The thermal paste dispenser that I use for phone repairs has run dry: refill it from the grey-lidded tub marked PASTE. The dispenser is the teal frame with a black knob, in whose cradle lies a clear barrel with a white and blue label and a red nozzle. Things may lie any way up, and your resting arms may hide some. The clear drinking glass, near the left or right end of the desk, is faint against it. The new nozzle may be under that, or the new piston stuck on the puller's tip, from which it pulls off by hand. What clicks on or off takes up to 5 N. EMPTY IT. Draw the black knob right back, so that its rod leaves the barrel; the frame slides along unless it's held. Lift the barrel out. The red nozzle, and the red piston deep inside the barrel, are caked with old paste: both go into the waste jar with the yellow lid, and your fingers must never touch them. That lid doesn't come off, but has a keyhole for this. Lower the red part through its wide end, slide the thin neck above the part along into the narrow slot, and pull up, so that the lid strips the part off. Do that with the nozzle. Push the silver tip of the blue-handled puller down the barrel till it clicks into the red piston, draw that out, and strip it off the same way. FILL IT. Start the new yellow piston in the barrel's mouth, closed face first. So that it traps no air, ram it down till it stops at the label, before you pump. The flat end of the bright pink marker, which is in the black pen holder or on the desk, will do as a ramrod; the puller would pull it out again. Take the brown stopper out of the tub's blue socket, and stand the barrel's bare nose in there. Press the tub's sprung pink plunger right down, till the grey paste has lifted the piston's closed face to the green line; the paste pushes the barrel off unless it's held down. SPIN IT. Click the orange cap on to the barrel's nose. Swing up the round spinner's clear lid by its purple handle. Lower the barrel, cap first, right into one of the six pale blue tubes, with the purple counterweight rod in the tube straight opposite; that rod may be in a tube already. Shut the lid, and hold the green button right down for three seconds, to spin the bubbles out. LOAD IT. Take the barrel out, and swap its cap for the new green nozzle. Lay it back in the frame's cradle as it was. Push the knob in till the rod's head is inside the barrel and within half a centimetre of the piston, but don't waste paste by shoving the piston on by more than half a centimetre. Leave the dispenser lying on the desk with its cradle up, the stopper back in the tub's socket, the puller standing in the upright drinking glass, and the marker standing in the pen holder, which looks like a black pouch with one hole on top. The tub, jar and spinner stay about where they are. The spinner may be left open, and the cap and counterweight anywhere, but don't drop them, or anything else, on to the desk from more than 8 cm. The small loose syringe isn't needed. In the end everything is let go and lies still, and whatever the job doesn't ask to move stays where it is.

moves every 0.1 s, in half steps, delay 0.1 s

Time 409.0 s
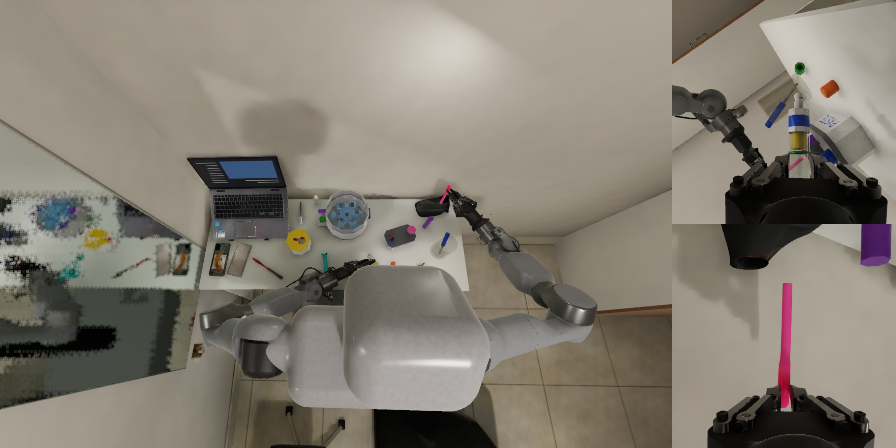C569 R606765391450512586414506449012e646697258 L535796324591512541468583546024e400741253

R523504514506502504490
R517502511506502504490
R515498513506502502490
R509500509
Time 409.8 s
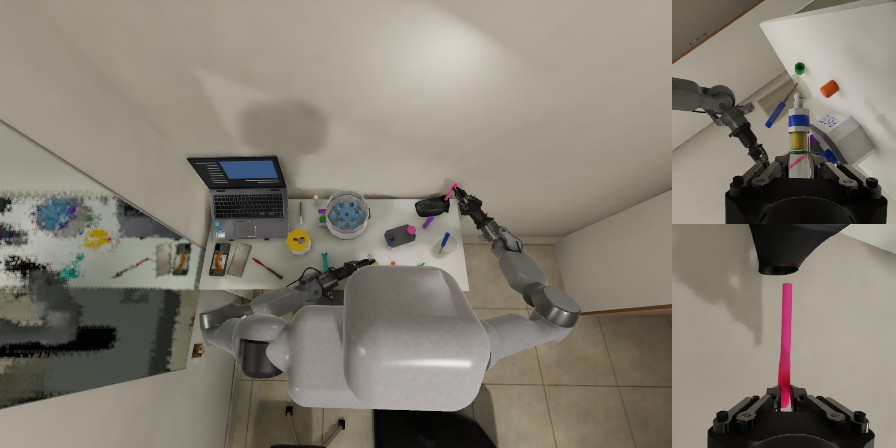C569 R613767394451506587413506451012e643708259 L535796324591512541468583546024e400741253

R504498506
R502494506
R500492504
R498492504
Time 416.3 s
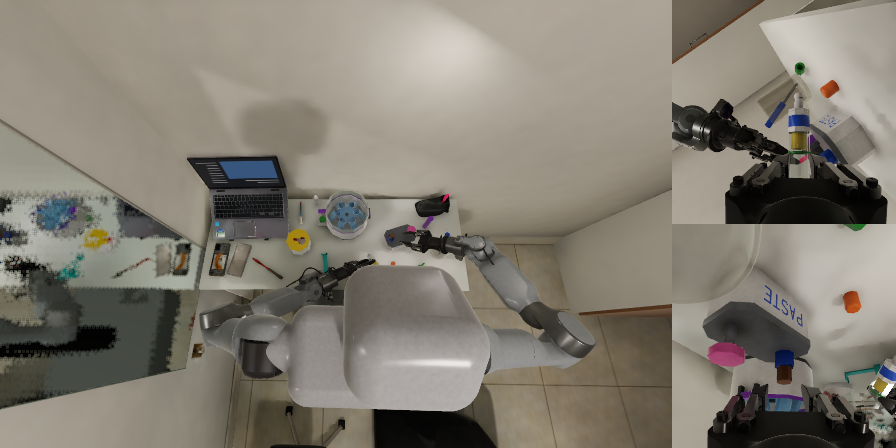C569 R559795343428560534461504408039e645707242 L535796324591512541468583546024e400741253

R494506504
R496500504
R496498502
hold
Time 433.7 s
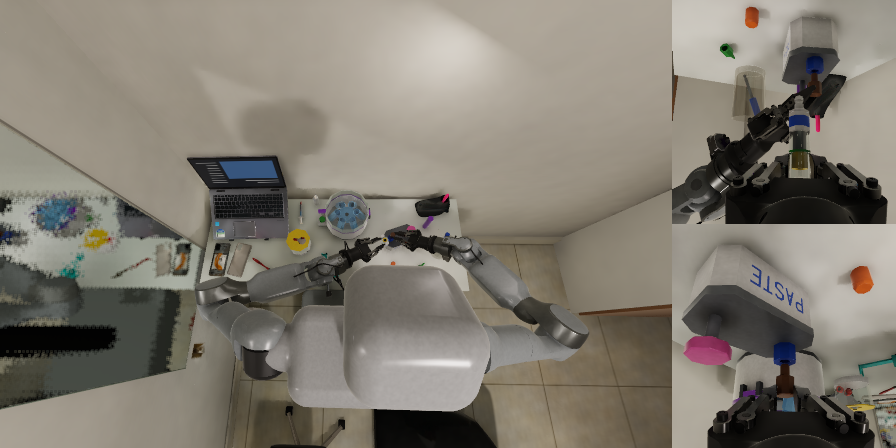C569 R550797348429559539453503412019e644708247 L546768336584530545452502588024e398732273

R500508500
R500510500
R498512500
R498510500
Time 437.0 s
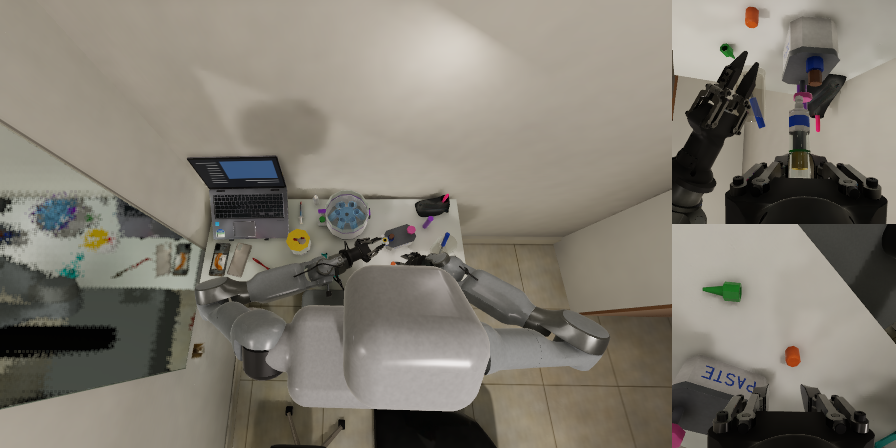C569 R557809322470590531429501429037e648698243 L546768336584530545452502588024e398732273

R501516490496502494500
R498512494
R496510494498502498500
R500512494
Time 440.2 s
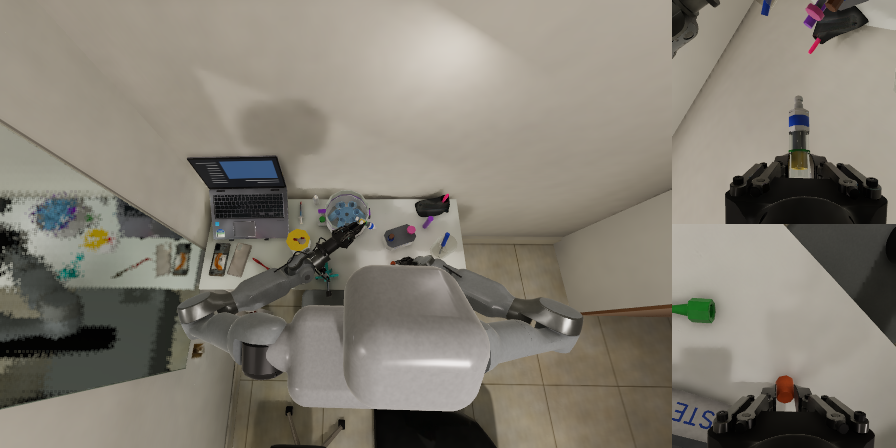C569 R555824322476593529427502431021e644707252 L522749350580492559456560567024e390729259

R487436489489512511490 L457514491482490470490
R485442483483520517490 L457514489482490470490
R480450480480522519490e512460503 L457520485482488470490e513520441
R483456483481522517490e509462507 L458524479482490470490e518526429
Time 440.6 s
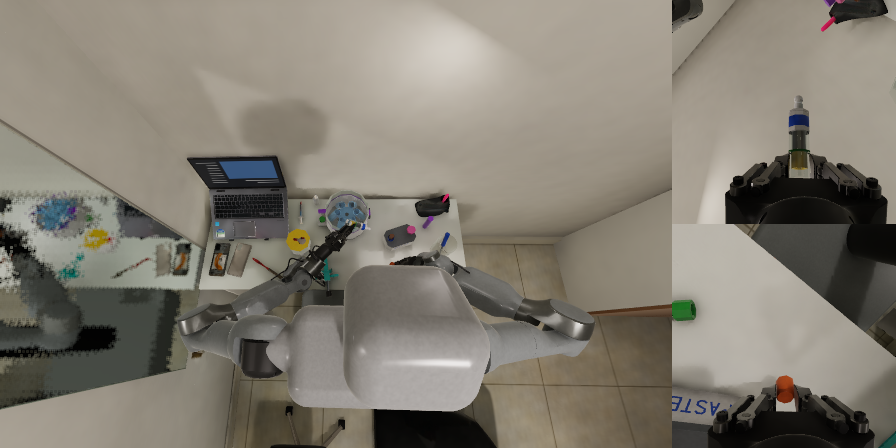C569 R551814319471593522422490438021e646702250 L512750349572482567467576556024e390731251

R483458489481522517490 L456528474482490469490
R483460493480524519490 L456530474482488470490
R482462495480524519490 L459538467482488470490
R484464497480524519490 L459540461482490470490e530518420
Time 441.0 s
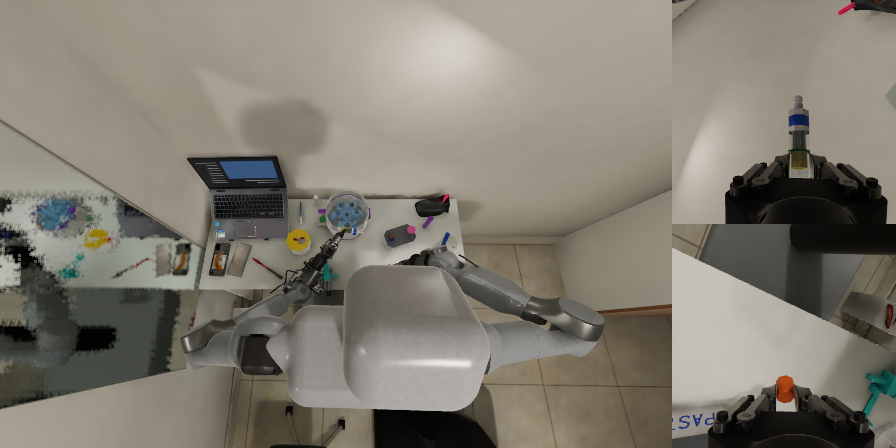C569 R545805314461591512416470455021e648697250 L503754344562474574483588544024e393735238

R486466499483522517490 L461550455484490473490e535518413
R488472501483520515490 L460552453484490473490
R494480502487516509490 L471546464487494481490
R492478503485518511490e504480506 L487524483493498493490
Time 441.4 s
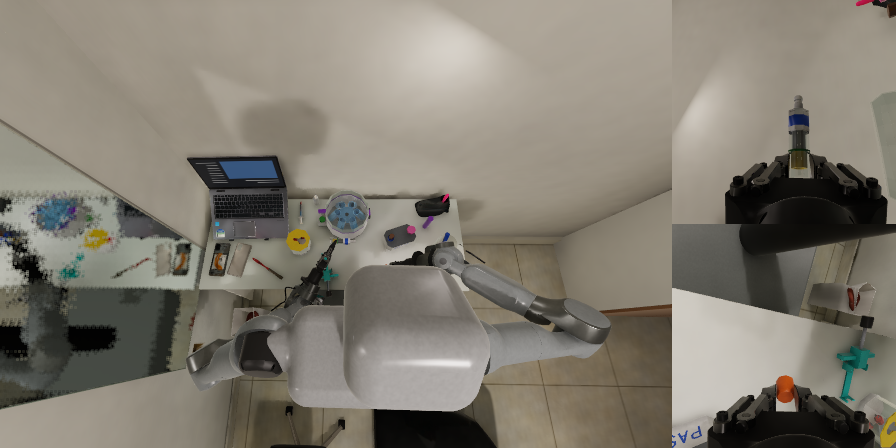C569 R540797313450586506416453474021e648694249 L495762336550470581500594534024e399738224

R484472501481522517490e504478506 L498508496e516504471
R485468507480524519490 Le518506469
R485470507478524518490 L498504498
R486474505479524516490
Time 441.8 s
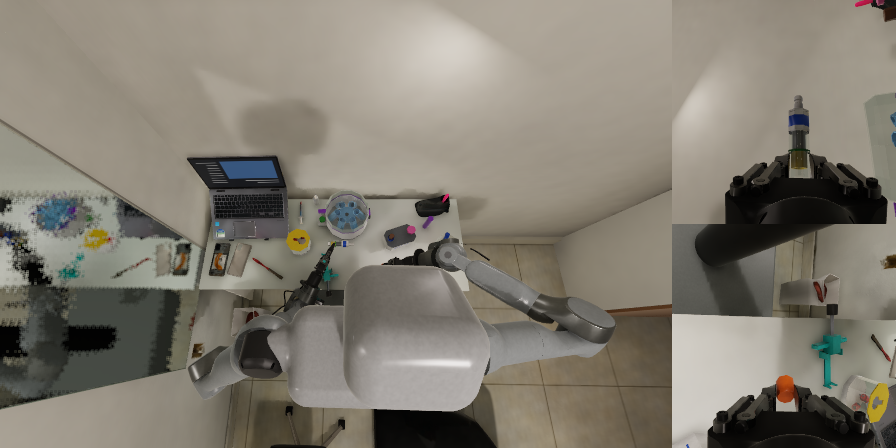C569 R536789313439579501421439496021e649691250 L493765334548471583503595532024e402739219

R485474509479526516490 L502504498
R485474509479526516490 Le513504483
R487476511479524516490 Le516506479
R485476511478524518490
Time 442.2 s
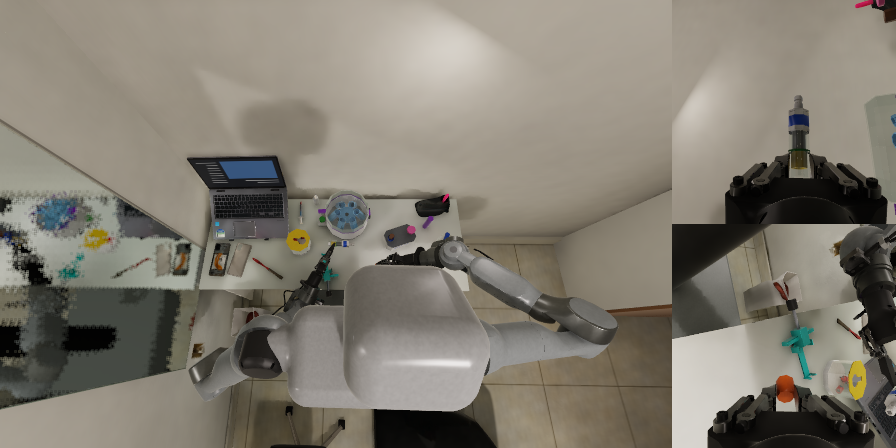C569 R531782314428570500431430519021e649691250 L493765334548471583503595532024e402739217

R487478513477524516490
R485480513477524516490
R485482515479524516490
R483482515476524518490
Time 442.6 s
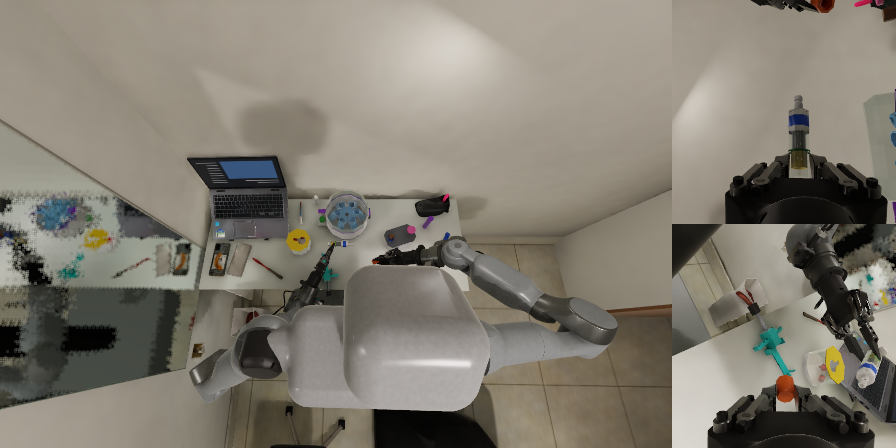C569 R528777317421561502444427539021e649691249 L493765334548471583503595531024e403739216

R481482515474524518490 Le513504483
R481484517476524518490 Le513504483
R481486515476524518490
R481488517474524518490
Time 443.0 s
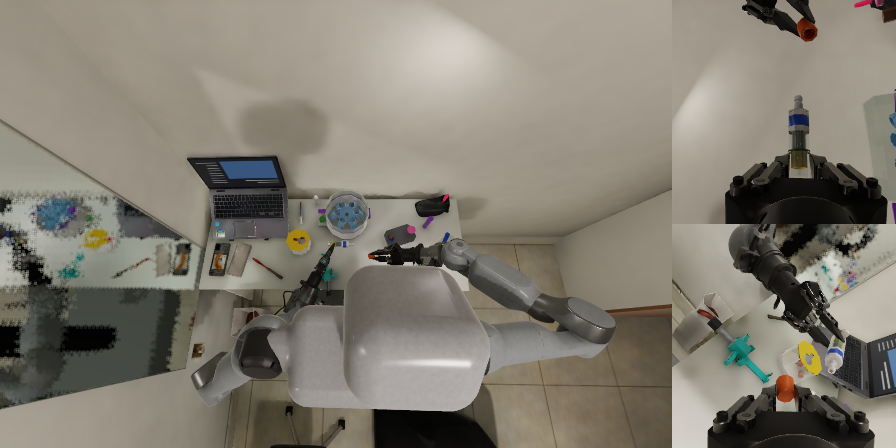C569 R523770323413548508466428561021e649692250 L493765333548471583503595531024e405740214

R480486520474522518490
R480488526476522518490
R482492527479522516490
R487500515485514509490
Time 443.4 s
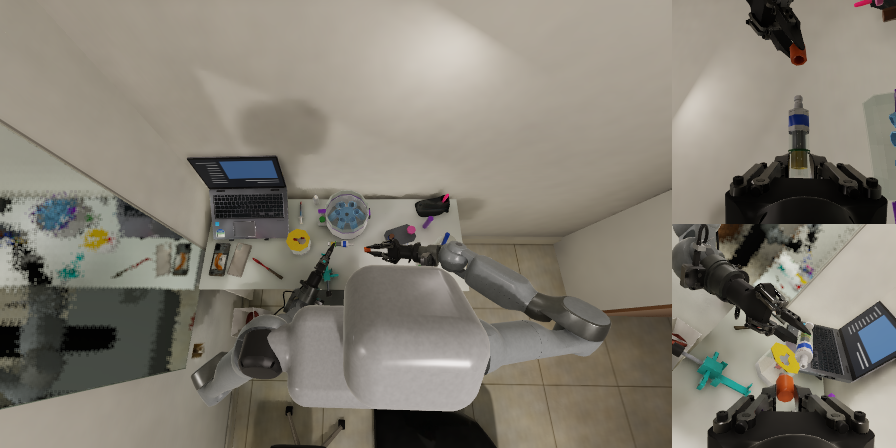C569 R520766329409537516488436576021e648694251 L493765334548471583503595531024e405740214

R485504507490508505490 Le511502489
R481504507492506503490 Le511502489
R482504505492506503490
R484502503494504504490
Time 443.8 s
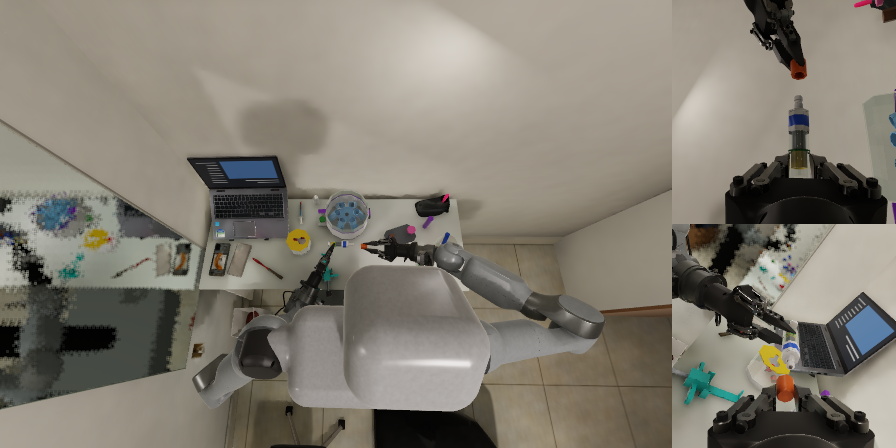C569 R517765332408534520496441580021e647696252 L493765334548471583503595531024e406740213

R486502501494502502490
R488504501494504502490
R488504501496504502490
R488504501496502502490
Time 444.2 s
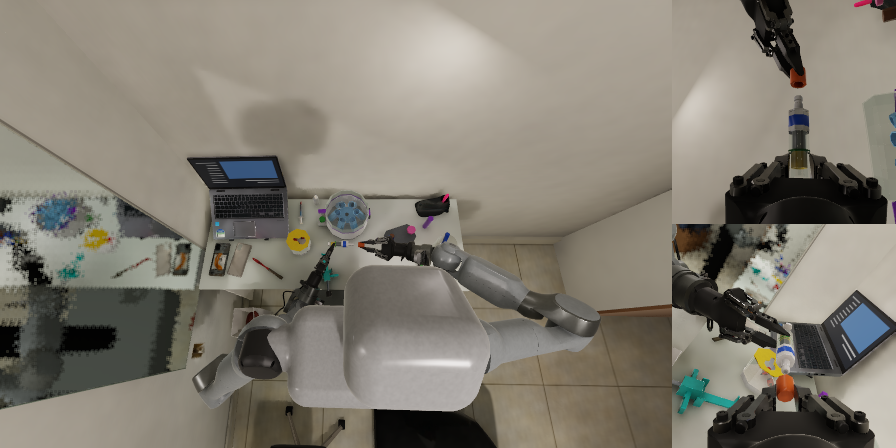C569 R514764333408532522499442582021e647698253 L493765334548471583503595531024e406740213

R490504499494502502490e499498514
R494506500e499494512
R500504500
R502504500
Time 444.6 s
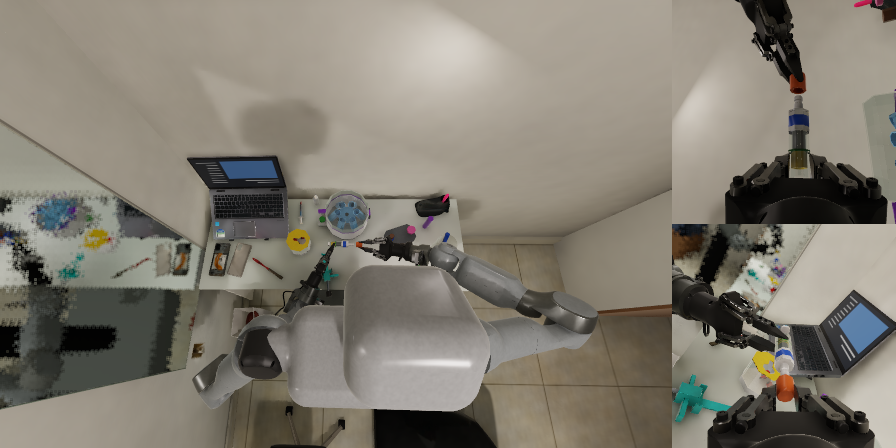C569 R513764333408531522501444583021e646699255 L493765334548471583503595531024e406740213

R502506500
R502506500
R502504500
hold
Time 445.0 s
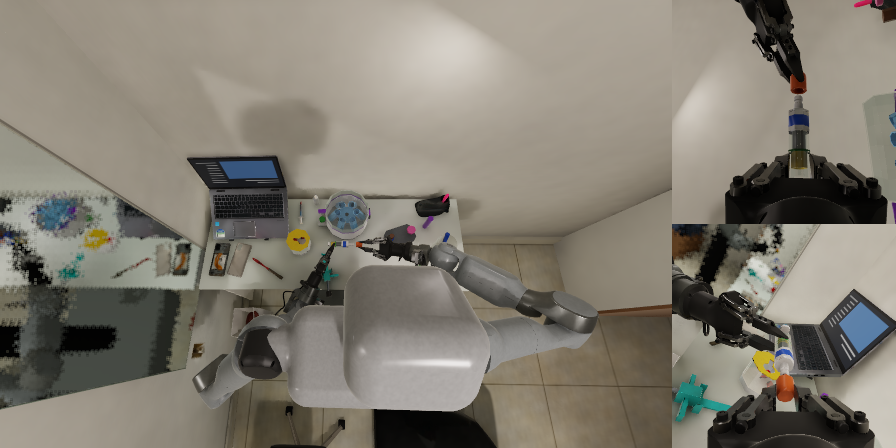C569 R513765333408532522501444583021e646698255 L493765334548471583503595531024e406740213

hold
hold
R496500500
R492496499
R488496499
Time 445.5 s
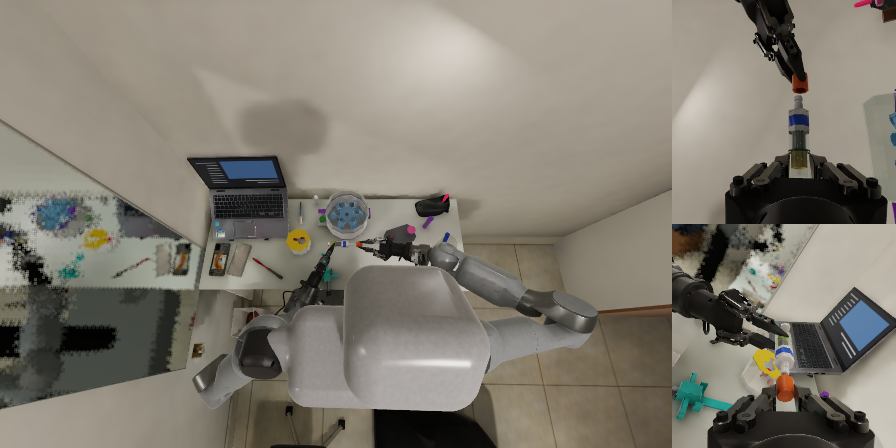C569 R513765334408532522501445583021e646698255 L493765334548471583503595531024e406740213

R484496497
R488496499
R488496499
R486498499
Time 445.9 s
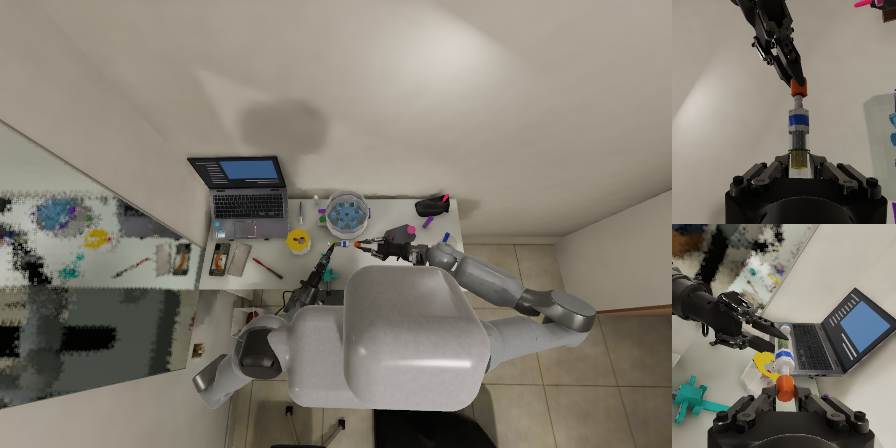C569 R511765334408532522501445583021e646699256 L493765334548471583503595531024e406740213

R488498499
R486496499
R486498499
R484498499
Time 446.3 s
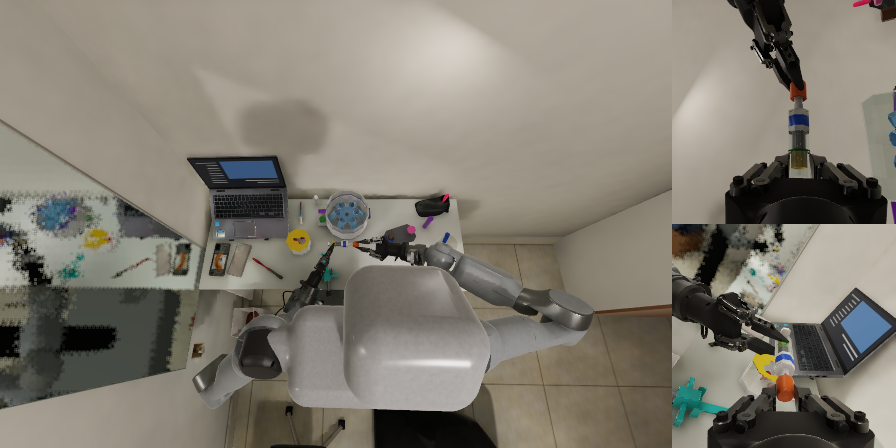C569 R509765334408532522501445584021e646700256 L493765334548472583503595531024e406740213

R488498499
R488498499
R486498499
R486498499
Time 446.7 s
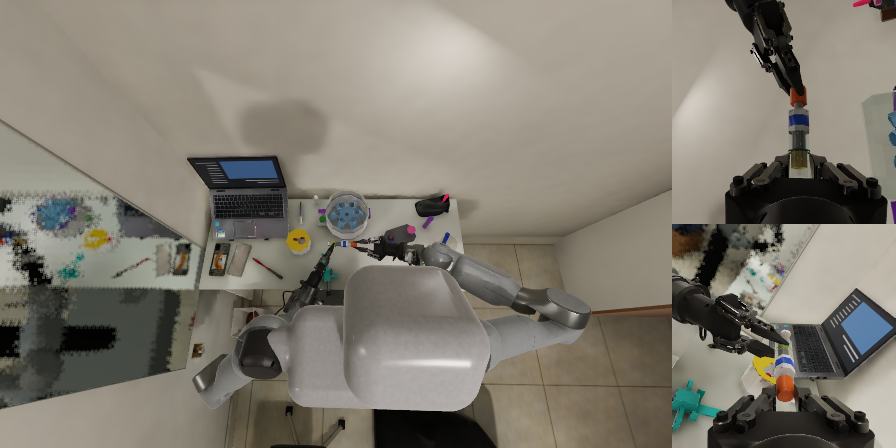C569 R508765334408532522501445583021e645701257 L493765334548472583503595531024e406740213

R486498499
R488496497 L504498498
R490496497 L504496496
R492496497 L504496496
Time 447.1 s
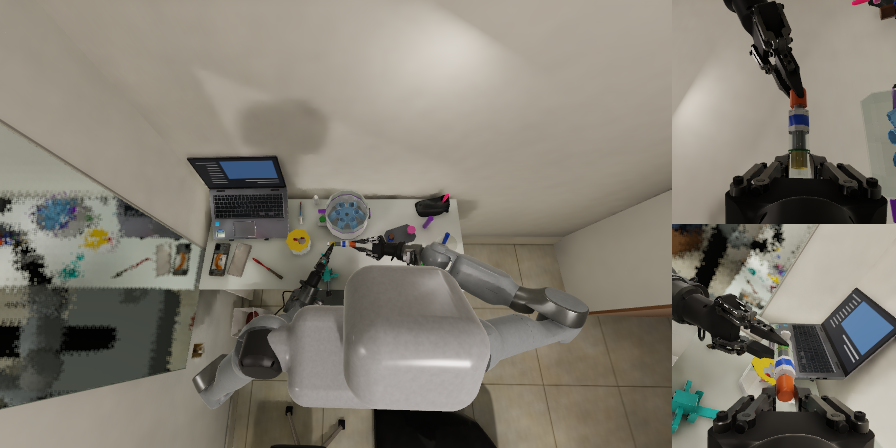C569 R506765334408533522501445583021e645702258 L492765334548472583502595531024e406740212

R492496497 L504498496
R492496497 L504496496
R492496497 L504496498
R494496498 L504496496
R494496498 L504496496
R494496498502498502518 L495478488
R494496498502498502518 L486458477
R496500500500500500515 L471458460
R498500500500500500505 L455476454
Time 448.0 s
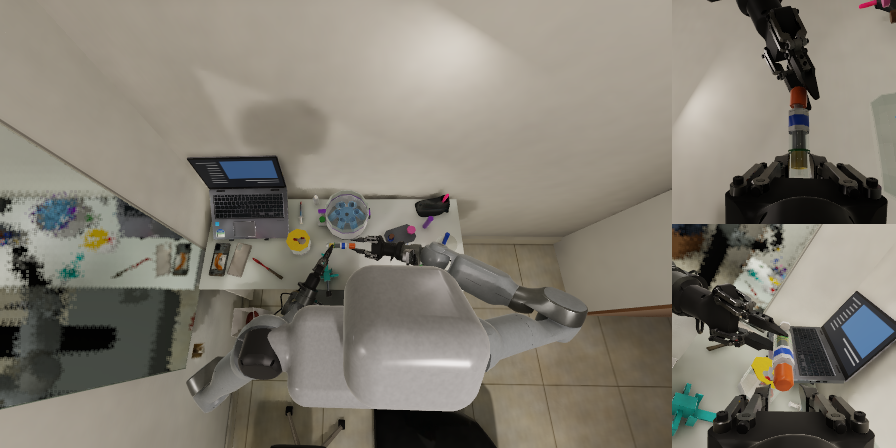C569 R505765334408532522500444583035e644703258 L491761330549471582503595531024e403736210

L461490459
L465516465e494478473
L463540467e508490475
L466550471
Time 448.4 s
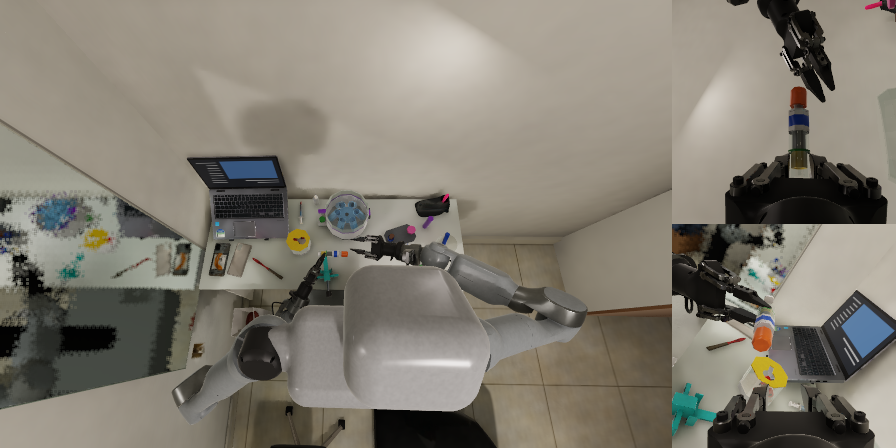C569 R505765334408532522500445583038e644703258 L483760321549470582504595532024e398729206

L481530486
L492510499
R525490494 L496502504
R549480488 L496502504
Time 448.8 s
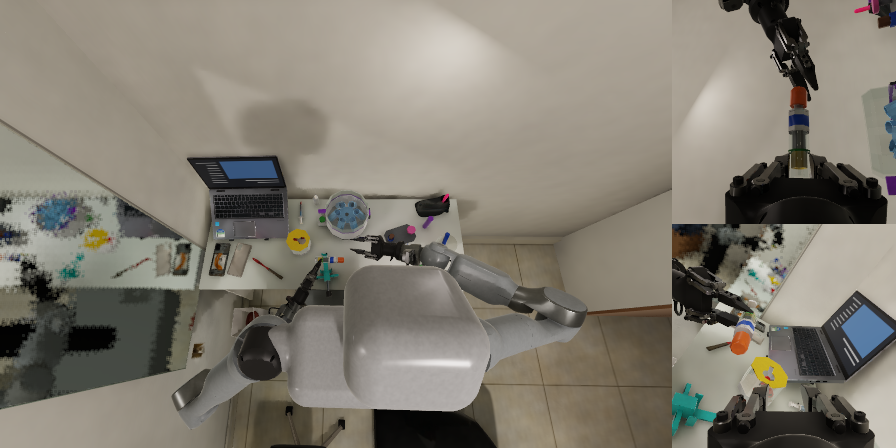C569 R505764333407531521500444583038e644703258 L481765318549471582503595531024e399728204

R527486516492514505500 L496502502
R491490543485528511500
R458498547483524509500
R448506544484520505500
